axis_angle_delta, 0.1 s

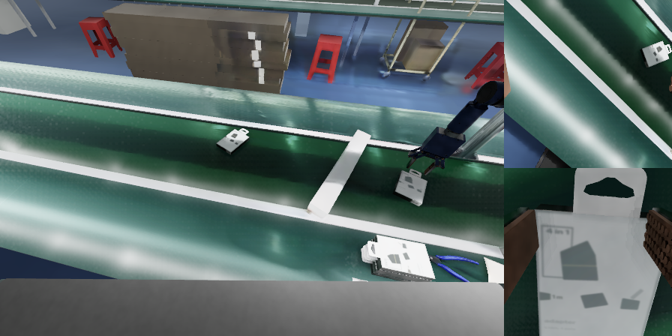R 548 -660 51, -1 0 -100, -52 -85 1, 55. L 282 482 678, 56 0 -83, 46 -83 31, 75. Base. Camera 23 -1 684, 64 0 -77, 1 -100 0

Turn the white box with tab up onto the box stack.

right position: 0.6 -1.5 0.0; rotation: 0.00 -0.13 -0.99 3.6; gripper: 5.7
left position: 0.0 0.0 0.0; rotation: 0.65 -0.65 -0.40 0.1
base: 0.0 0.0 0.0
